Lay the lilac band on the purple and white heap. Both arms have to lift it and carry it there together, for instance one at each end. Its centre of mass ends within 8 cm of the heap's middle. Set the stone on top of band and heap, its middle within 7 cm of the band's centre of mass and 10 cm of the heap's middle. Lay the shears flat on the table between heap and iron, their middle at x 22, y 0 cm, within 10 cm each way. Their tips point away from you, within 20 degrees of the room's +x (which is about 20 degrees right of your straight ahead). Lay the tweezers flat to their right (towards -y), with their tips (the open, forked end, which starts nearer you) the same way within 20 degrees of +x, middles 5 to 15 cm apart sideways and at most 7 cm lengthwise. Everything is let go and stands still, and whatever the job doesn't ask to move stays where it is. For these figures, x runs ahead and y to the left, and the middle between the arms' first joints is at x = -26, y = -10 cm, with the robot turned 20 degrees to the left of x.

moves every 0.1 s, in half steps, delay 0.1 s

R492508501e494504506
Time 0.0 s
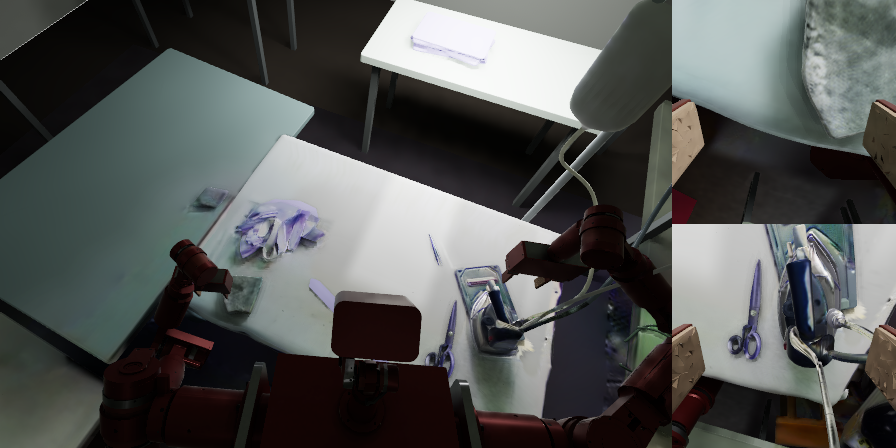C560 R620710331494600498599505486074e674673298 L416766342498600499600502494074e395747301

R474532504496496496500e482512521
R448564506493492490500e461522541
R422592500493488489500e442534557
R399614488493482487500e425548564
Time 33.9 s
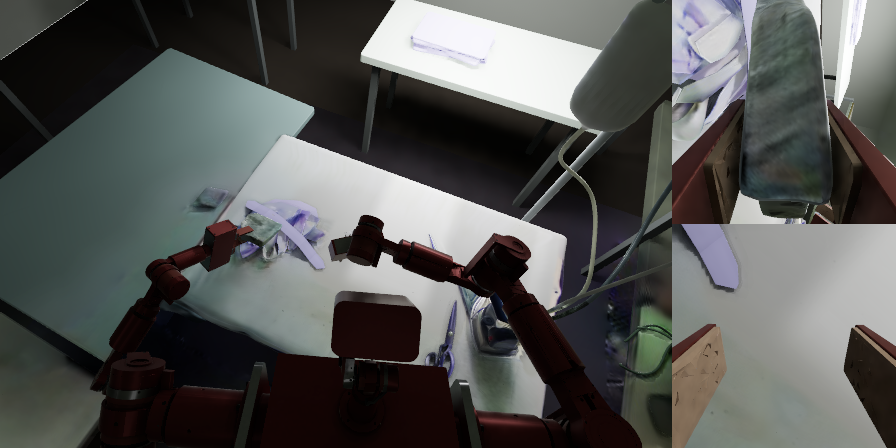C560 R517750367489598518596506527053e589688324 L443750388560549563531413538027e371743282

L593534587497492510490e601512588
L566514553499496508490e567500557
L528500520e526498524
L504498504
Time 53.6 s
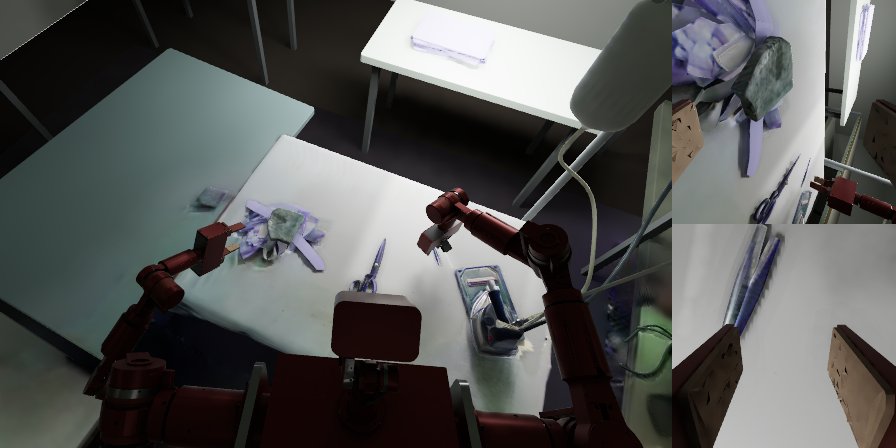C560 R589773384500600498416499446038e617672327 L435744380554552566533415540074e366741277

R527506514502542498500e504500500
R521506510502536500500e502500500
R515504509502528500500e504498500
R513502507502520500500e502500500
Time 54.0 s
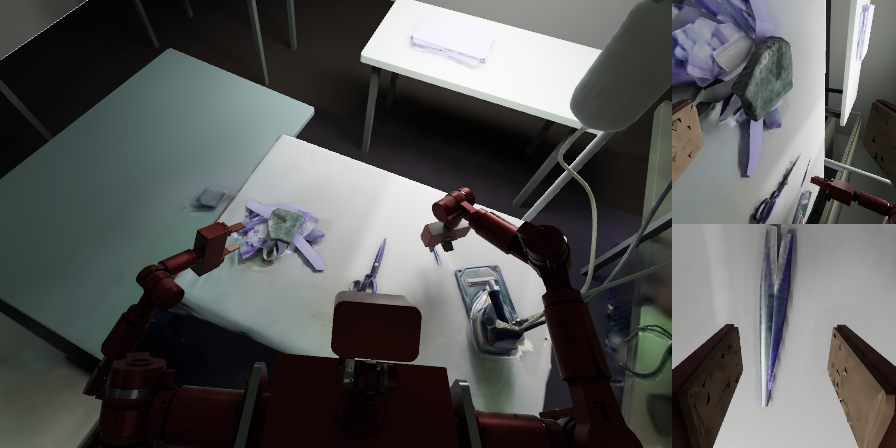C560 R594774387500600499404500474038e618672327 L435744380554552566533415540074e366741277

R508502503502512500500e502498500
Re500500500
hold
hold
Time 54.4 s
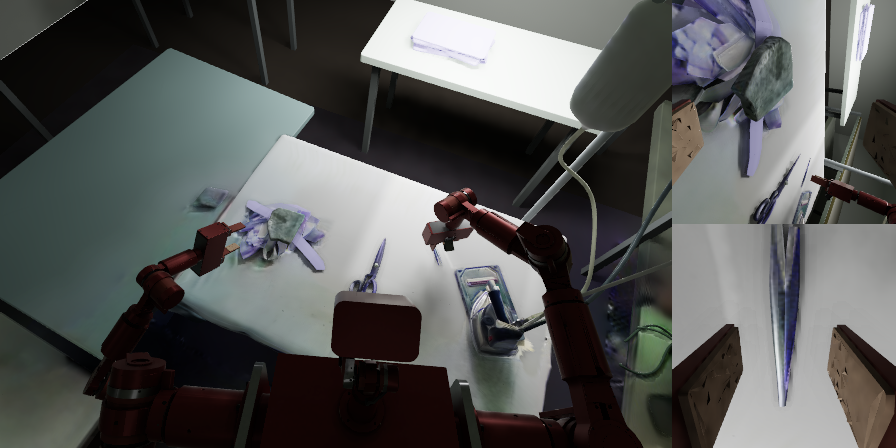C560 R595775388500600500402500481038e618672327 L435744380554552566533415540074e366741277

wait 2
R498518502e492518503
R500554506e478548504
R500560504e476552502
R498530498e488526501
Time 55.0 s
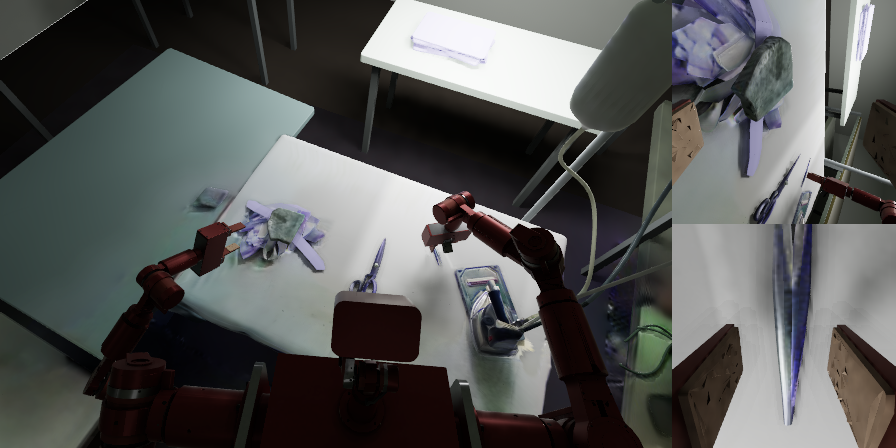C560 R596782389500600500402500482038e617676328 L435744380554552566533415540074e366741277

R500506500
hold
hold
hold
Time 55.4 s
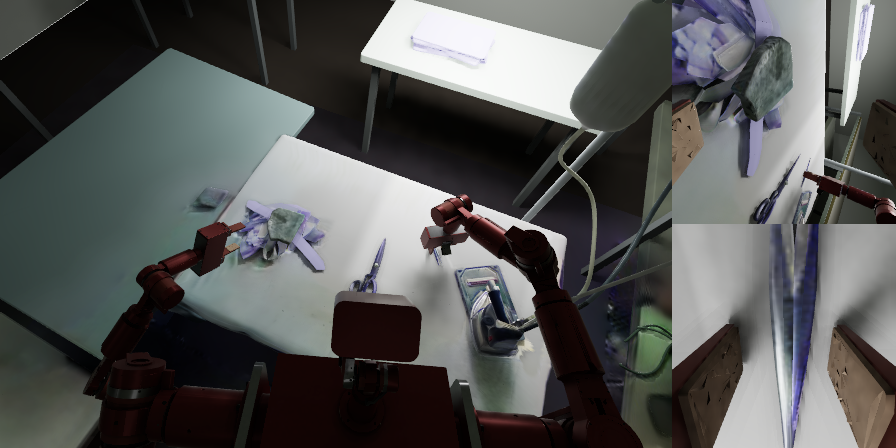C560 R596784389500600500402500482038e616679328 L435744380554552566533415540074e366741277

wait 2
R500502500
hold
R500502500
hold
R500502500
R500504500
hold
R500500500
hold
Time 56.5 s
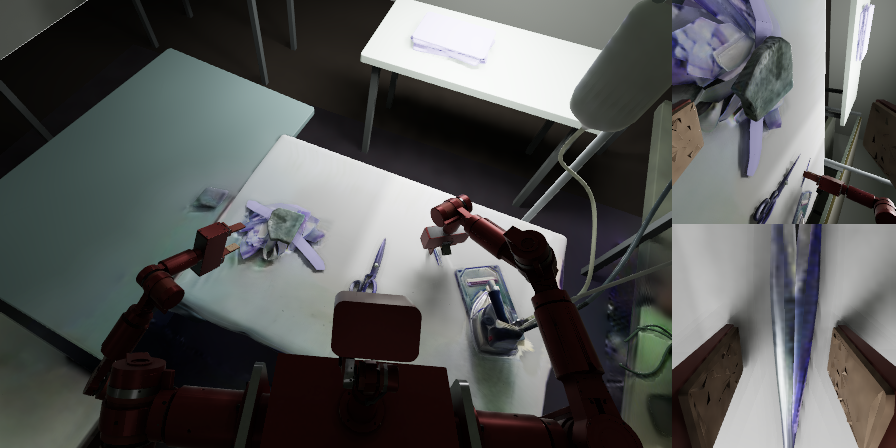C560 R596784389500600500402500481038e615679328 L435744380554552566533415540074e366741277

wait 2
R500500500500500500462
R500502500500500500462
R500502500500500500485
R500500500500500500485
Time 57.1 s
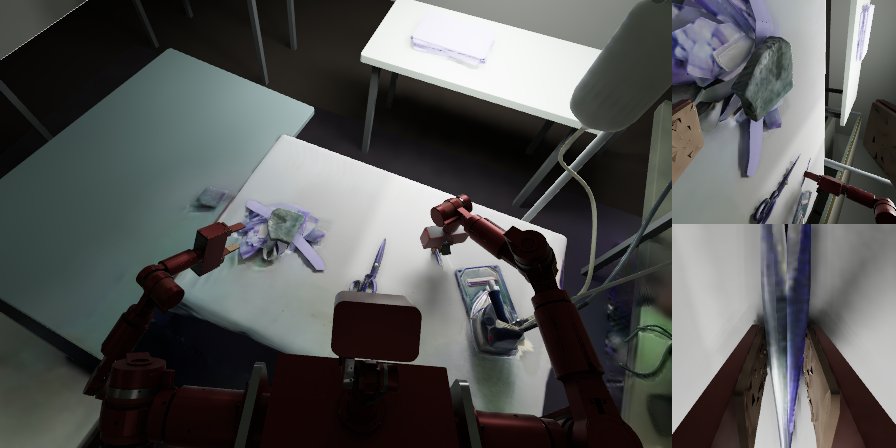C560 R596784389500600500402500482016e616679328 L435744380554552566533415540074e366741277

R500500500500500500485
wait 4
R496472496500494500490
R493444492500488500490
R487452489500478500490
R479472484500468500490
R476478480500466500490
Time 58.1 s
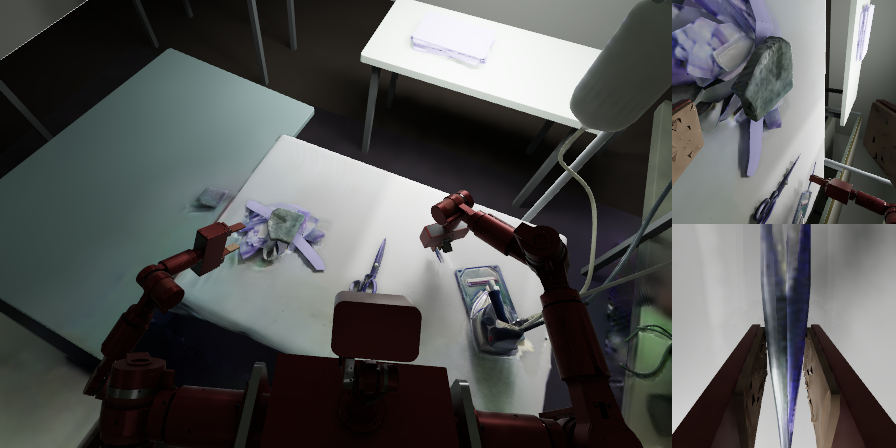C560 R592776386500600500405500468016e618672327 L435744380554552566533415540074e366741277

R478478480500466500490
R478478480500464500490
R476478480500464500490
R477478482500466500490
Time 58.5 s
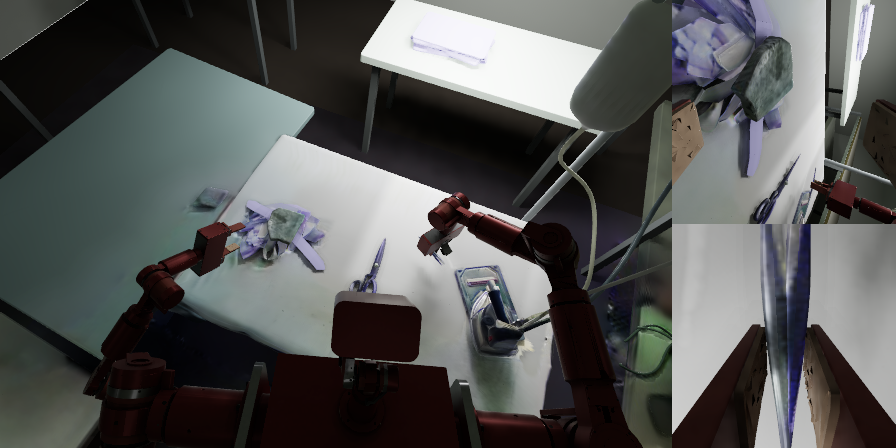C560 R588772381500600500417500444016e619666327 L435744380554552566533415540074e366741277

R478478480500466500490
R478478480502466500490
R477478482502466500490
R487488489500480500490
